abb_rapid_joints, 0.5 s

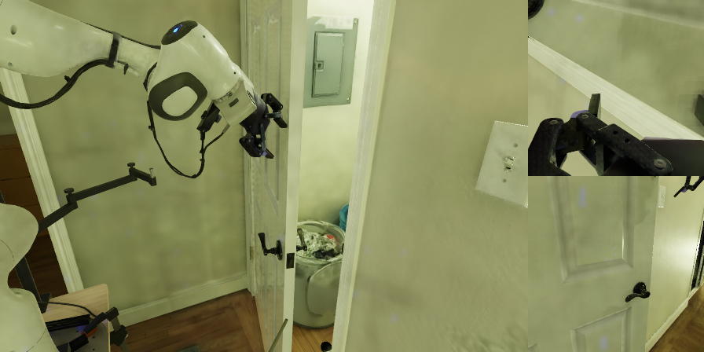R joints -15 -19 18 -131 30 156 45, 612 43 469, 69 16 -70, 62 37 69, 88. Camera 249 -585 667, 42 82 -37, 89 -46 0
MoveAbsJ [-15.5,-19.4,17.7,-131.4,30.4,155.6,45.3], vmax, fine, tool0;
g_MoveTo 88.2;

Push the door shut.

MoveAbsJ [-16.8,-0.8,18.5,-114.4,24.5,160.6,48.2], vmax, fine, tool0;
